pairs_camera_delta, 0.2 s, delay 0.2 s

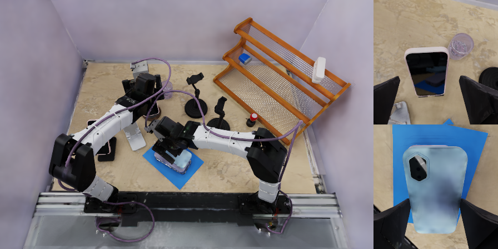R -59 110 942, -38 22 90, 53 -75 41, 75. L -170 -136 950, -13 -50 86, 98 -19 4, 89. Camera 957, 1 -48 -88

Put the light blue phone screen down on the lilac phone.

R: position x=+4 y=+3 z=-1 rotation rx=-0.6 ry=+0.4 rz=-0.9 grip=-13 | L: position x=-1 y=+2 z=+2 rotation rx=-0.2 ry=-0.2 rz=-0.2 grip=-1
